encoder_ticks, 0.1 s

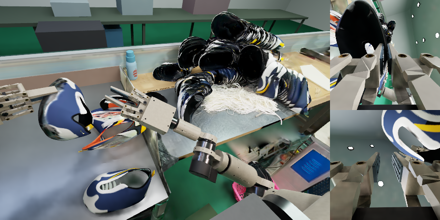R joints 133 -90 42 97 3 -10 -2, 535 -68 342, 59 75 31, -65 67 -37, 21. L joints -145 -75 129 -95 101 -43 136, 558 77 368, 33 -93 -12, -18 -19 96, 5. Base. Head -26 45. Camera 164 -25 631, 63 -37 -69, -43 -90 9
3563,1020,2528,3149,2084,1936,2029,21,393,1196,3512,968,3197,1556,3598,5,0,0,2048,1754,2557

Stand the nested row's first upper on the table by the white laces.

3580,1038,2500,3148,2104,1954,1900,21,393,1196,3512,968,3197,1556,3598,0,0,0,2048,1756,2555
